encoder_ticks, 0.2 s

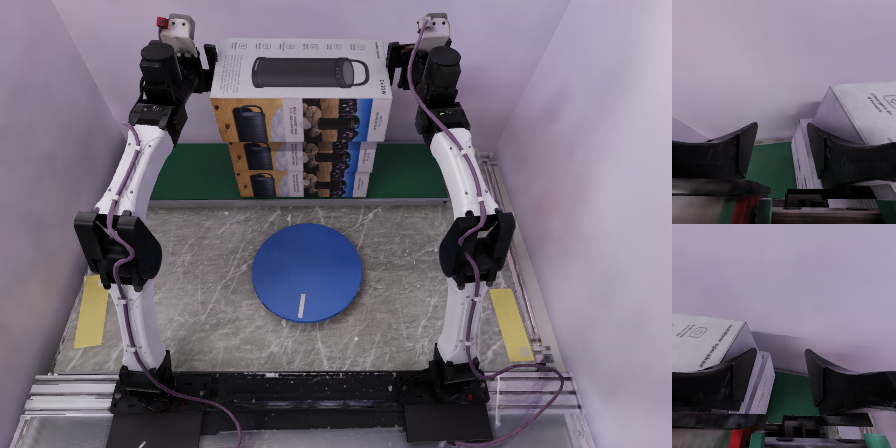R joints 6 118 123 -4 -3 0, 622 -228 403, 99 16 1, 16 -99 0, 80. L joints -7 120 125 -9 0 -1, 627 231 376, 99 -12 -7, -11 -99 2, 80. Camera -184 -18 956, 55 -6 -83, -4 -100 5
2121,3395,3444,2003,2017,2045,80,1971,3417,3466,1945,2045,2040,80

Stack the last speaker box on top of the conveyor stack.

2153,3466,3545,2021,1954,2072,85,1942,3486,3567,1959,2110,2024,85
